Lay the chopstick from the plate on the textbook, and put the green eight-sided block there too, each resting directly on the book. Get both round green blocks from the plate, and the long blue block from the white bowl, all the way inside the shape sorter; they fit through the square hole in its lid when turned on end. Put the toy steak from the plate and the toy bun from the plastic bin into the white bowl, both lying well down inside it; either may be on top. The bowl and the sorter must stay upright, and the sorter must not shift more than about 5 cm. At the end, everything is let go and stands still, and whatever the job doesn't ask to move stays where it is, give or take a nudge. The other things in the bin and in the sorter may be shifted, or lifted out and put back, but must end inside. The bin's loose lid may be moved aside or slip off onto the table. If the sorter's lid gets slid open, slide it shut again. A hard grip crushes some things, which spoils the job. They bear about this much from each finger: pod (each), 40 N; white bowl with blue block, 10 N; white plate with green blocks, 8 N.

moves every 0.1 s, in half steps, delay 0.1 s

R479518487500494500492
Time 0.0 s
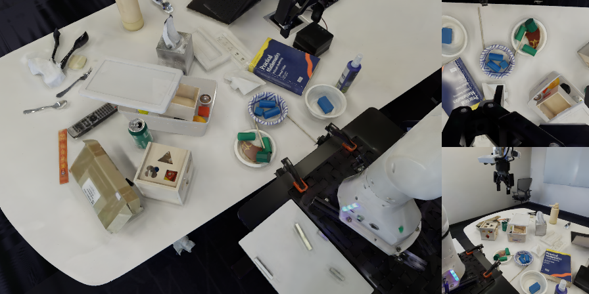C563 R541616380497600495418495443088e617538288

R460538476500490500492
R444550469502486500494
R434560464502484500493
R430564462502484502493
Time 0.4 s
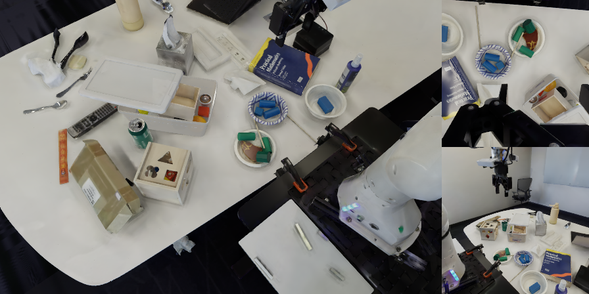C563 R537621377498600496421496438078e616537289

R430566462500486502494
R430566462500486502493
R430566462500486502492
R432566462500486502494
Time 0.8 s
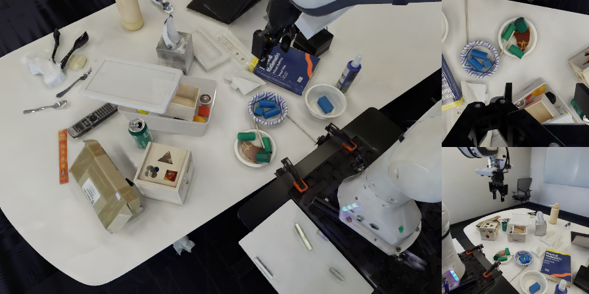C563 R527631371499600496427497432067e613536293

R430566462500486502492
R430566462500486502492
R430566462500486502494
R430566462500486502493
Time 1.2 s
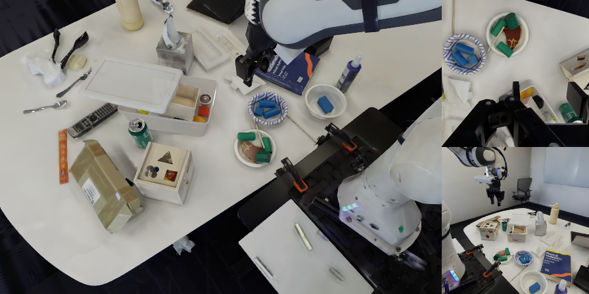C563 R518640366499600497434497425056e608534298

R428568462500486502492
R428568462500488502494
R427568460500488502492
R427568460500488502492
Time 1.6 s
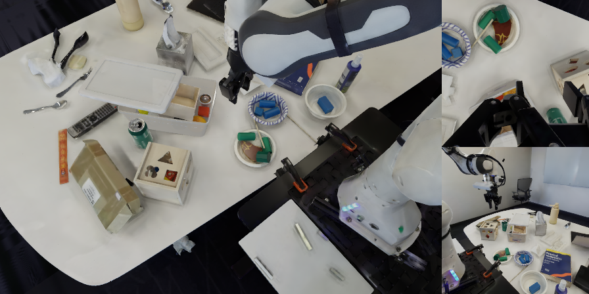C563 R509650360499600497440498420047e600532304

R425566461500488502494
R424564463500486500493
R422564465500486500493
R420562467500486500494
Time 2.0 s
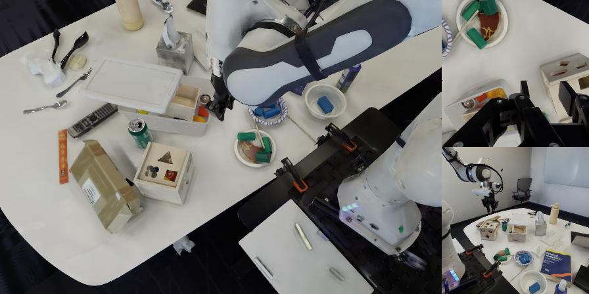C563 R500660354499600497447497415036e591532310

R420564471502486500492
R420566471502486500492
R420566471502486500492
R418568469502486500492
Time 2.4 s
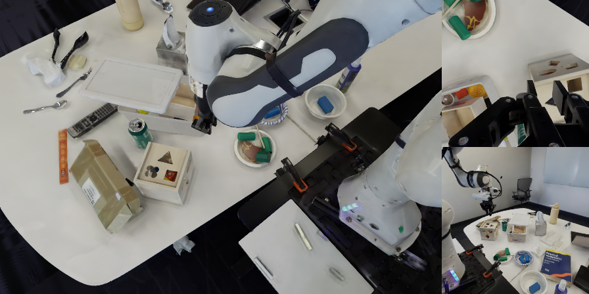C563 R491669348499600497454497411025e581534316

R418568467502486500493
R418568467502486500495
R416568467502486500493
R416568467502484500492
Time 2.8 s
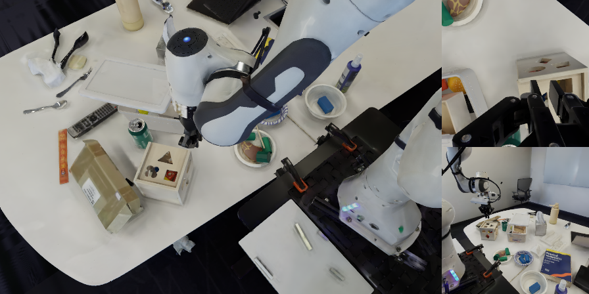C563 R482679343500600498462498408017e569538323

R416568467502484502494
R420564471502486502495
R428558476502488502495
R437550484502492500500
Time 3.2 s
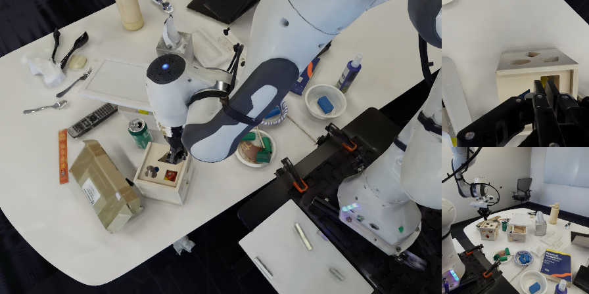C563 R473688337500600498470498405007e558544327

R452534495
R458528499504496502495
R464522500504496502495
R466520500
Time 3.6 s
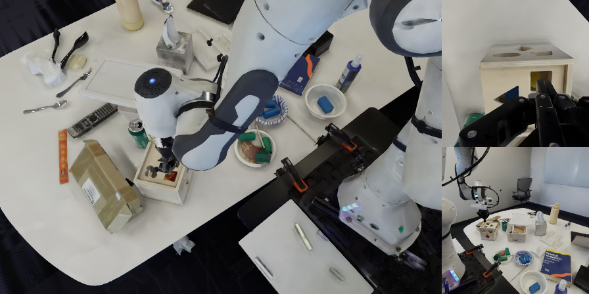C563 R467694334501600498474498404002e552549329

R470518500
R470518502504498502500
R472518502
R472516502504498502500
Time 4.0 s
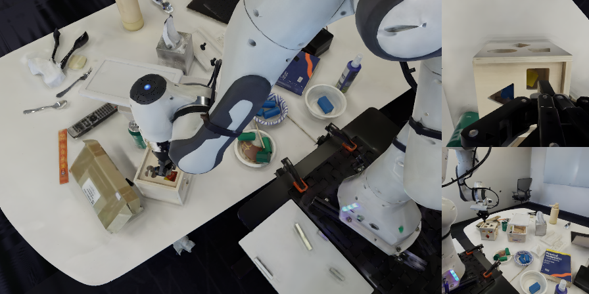C563 R465696333501600498475498403000e549551330

R472516502
R476512503
R480508505
R482504507
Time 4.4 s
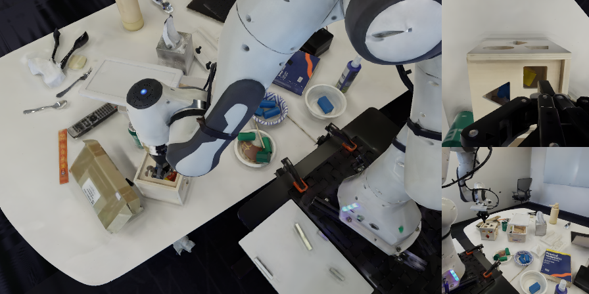C563 R463699332501600498476498403000e547553330

R485500509
R488500507
R492500504
R496500502
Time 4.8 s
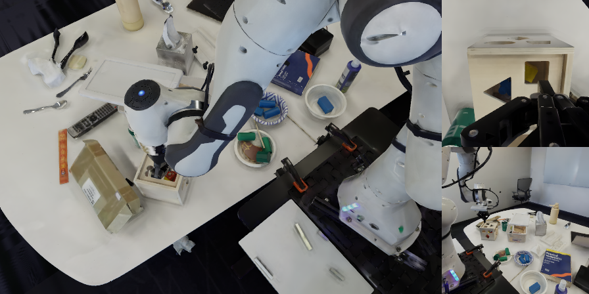C563 R462699333500600499476499403000e546553330

hold
hold
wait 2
R504528498
R506554496
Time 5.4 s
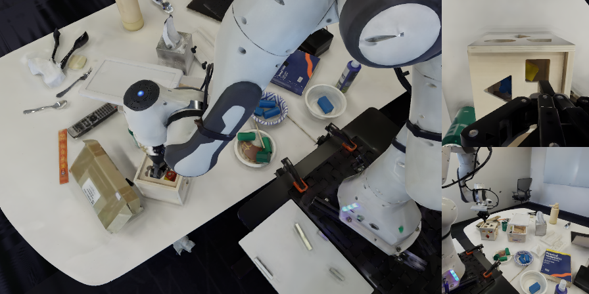C563 R461699333500600500476500403000e545554330

R506580496
R506594494
R502570496
R496542498
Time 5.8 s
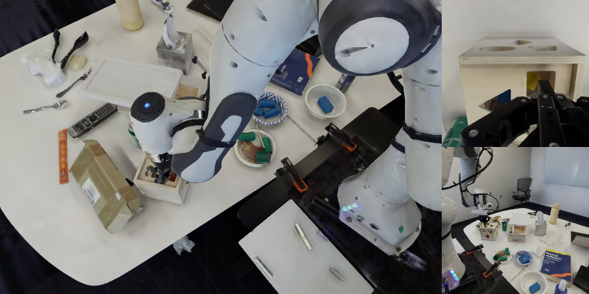C563 R463709332500600500476500403000e541558331

R497514520
R501498542
R508494560
R514494567
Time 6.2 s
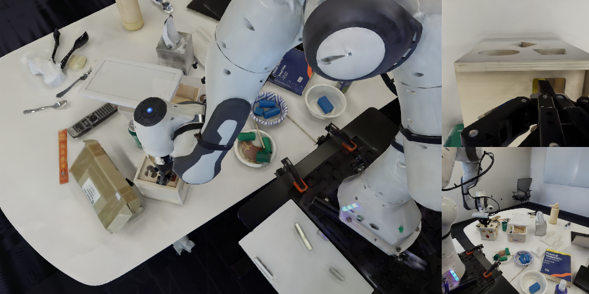C563 R463713335501600500475500403000e538561332

R519494573
R519494575498494500500
R513468551498494500500
R508444528498494502500
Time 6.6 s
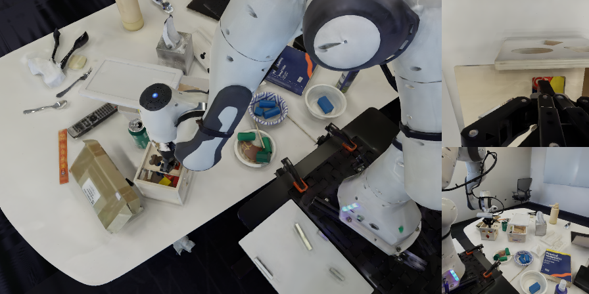C563 R465713344501600500474500404000e540561336

R499444478498494500500
R494452436498494500500
R499466418498494496500
R502478404498498494500
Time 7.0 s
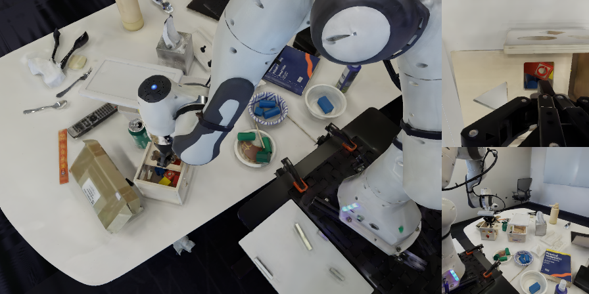C563 R462709344498600501476500403000e542560335

R504482400498500494500
R507484411498502494500
R510508441498502494500
R516534471500502494500
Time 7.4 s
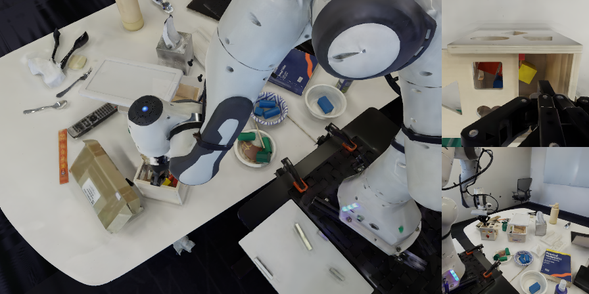C563 R459708330497600500477499403000e540559330

R520534493500502494500
R516528503
R511514521
R508504538
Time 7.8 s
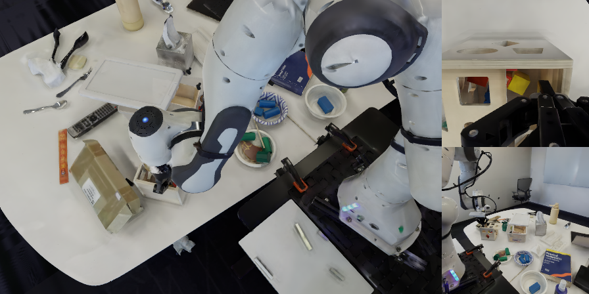C563 R461712328500600500477500403000e538561329

R509498552
R512496559
R514496559
R513496553
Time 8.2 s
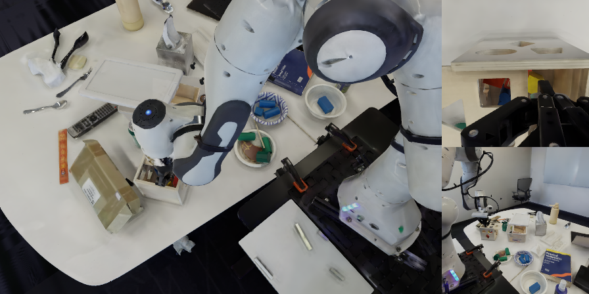C563 R462713334500600501474501403000e538561331

R513496545498494500500
R510496529498494500500
R509496523498494500500
R509496521498494500500
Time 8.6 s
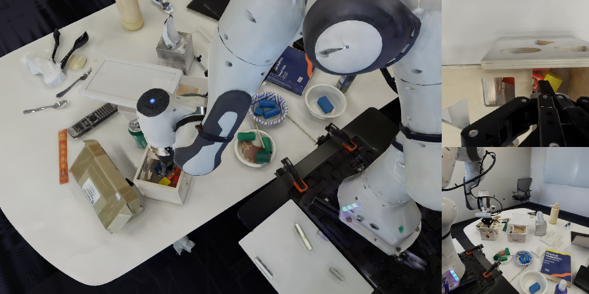C563 R464713340500600501474501403000e539561334

R509496521498494500500
R509496523
R510496525
R510496525
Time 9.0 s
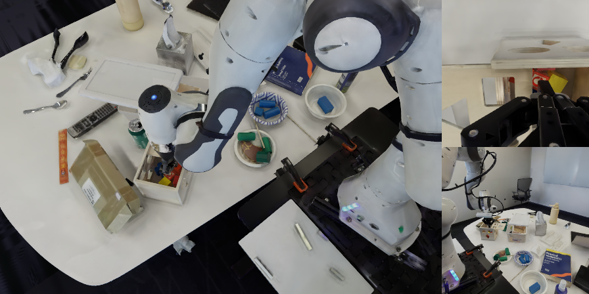C563 R464713343500600501474501403000e540561335

R509496519
R507496514
R506496508
R504496506
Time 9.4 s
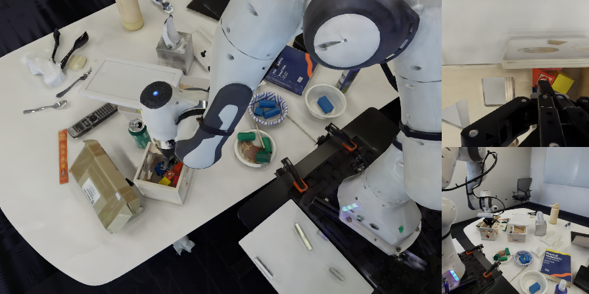C563 R465713345500600501474501403000e540561336

R504496504
R504496504
R504496504
R504496502
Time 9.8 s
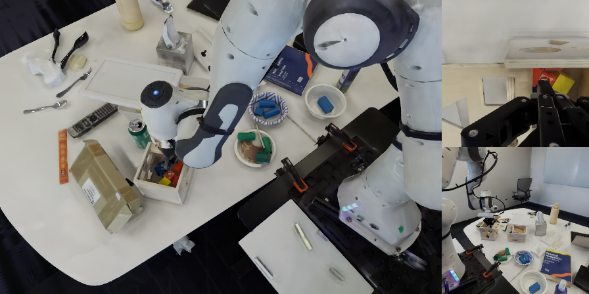C563 R465713345500600501476501403000e540561336

R504496498
R502496494
R504496494
R504498494
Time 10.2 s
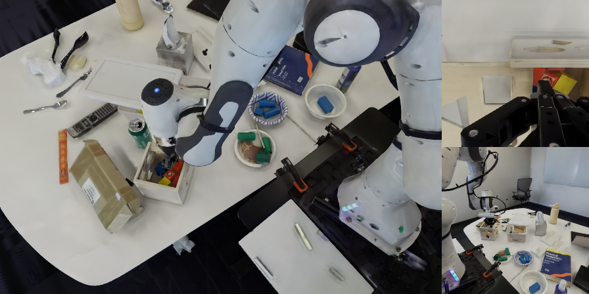C563 R465713346500600500477500403000e540561337

R504498494
R504498496
R504498496
R504498498
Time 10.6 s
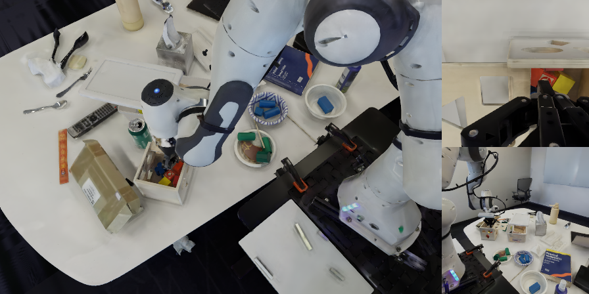C563 R465713346500600500477500403000e541561337

R502496498
hold
hold
hold
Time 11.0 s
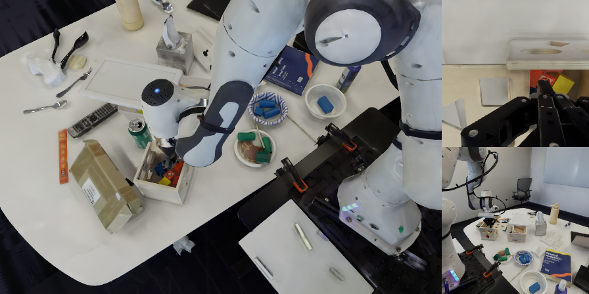C563 R465713345500600500477500403000e541561337

hold
hold
R500458500
R500414500
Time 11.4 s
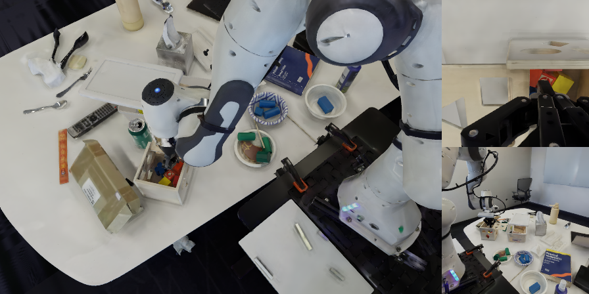C563 R465712345500600500476500403000e542560337

R529396518500494502514
R564392538500488502506
R593436552502486502511
R606480558502484500500
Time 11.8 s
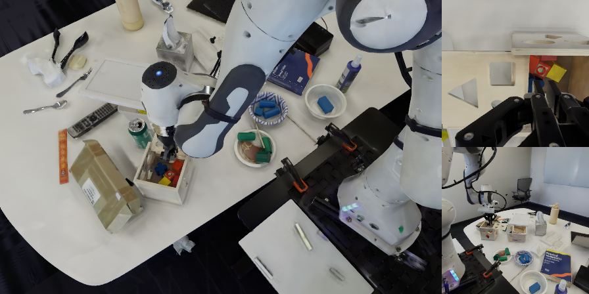C563 R467700348497600499479499402010e549553336

R601514552500484502506
R589532545500484504508
R581536543500484506508
R575534545500484506506
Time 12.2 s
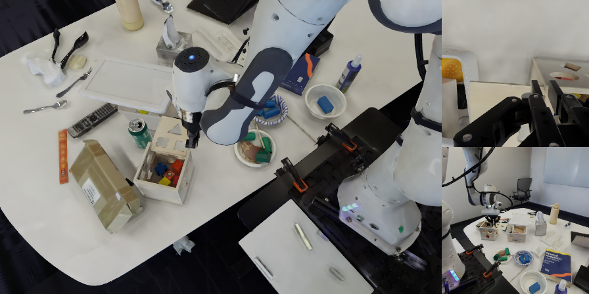C563 R482700356497600499486498401019e557548338

R573532550502482508507
R574532556502482508507
R574534556504480508506
R574536556502480506508
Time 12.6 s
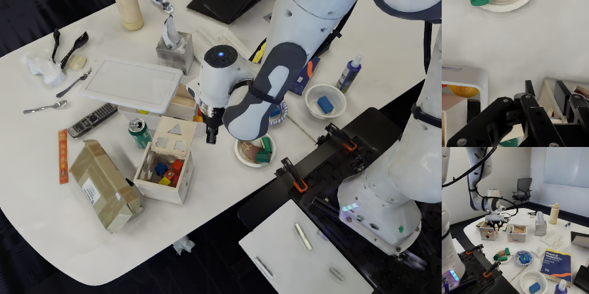C563 R494705362494600498493498400029e560549343

R571540554502480506508
R569542552502482508508
R569544552502482508508
R569546550500482508507
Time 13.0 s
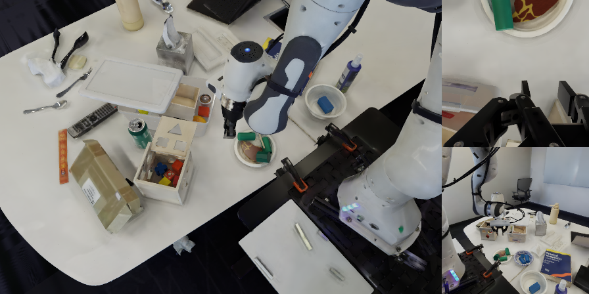C563 R506709370491600499501499400038e564549348

R563544548500482506506
R544536537500486506500
R534534532500486506507
R526532526500488506507
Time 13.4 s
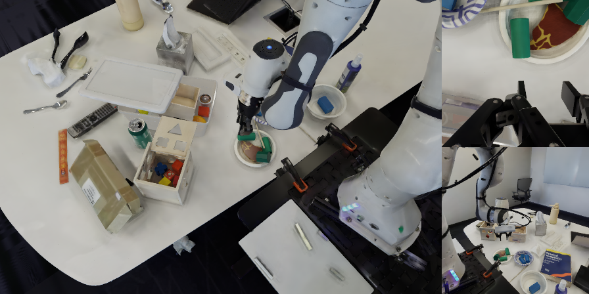C563 R516713376489599498508499400045e567552355

R524530525500488504505
R521530523500490504500
R517526521500492504500
R513524519500492504500
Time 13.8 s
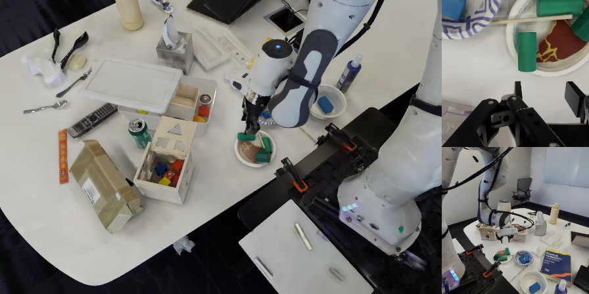C563 R521716379488599498512499401052e569554359

R511524517500492504500
R509522517500492504500
R509522517500494504500
R507522518500494504500
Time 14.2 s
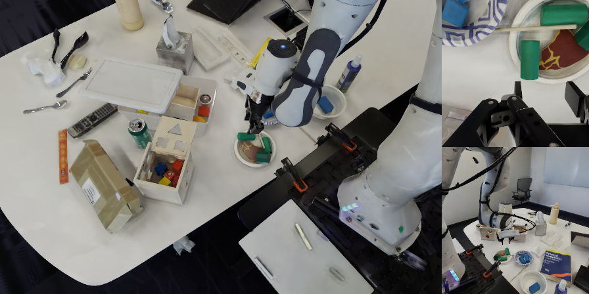C563 R523717380488599497514499401052e570555361

R503520516502494504500
R499518514
R495516510
R493514508
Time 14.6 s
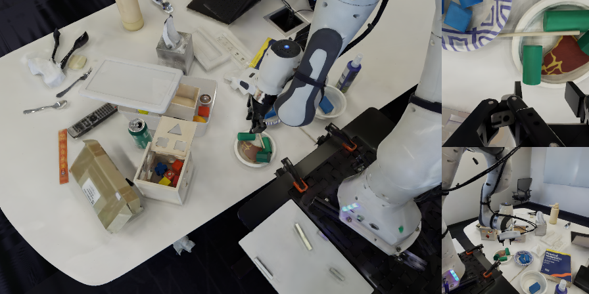C563 R525718381487599497514499401052e571556362

R493514508
R493512508
R493510508
R494506506
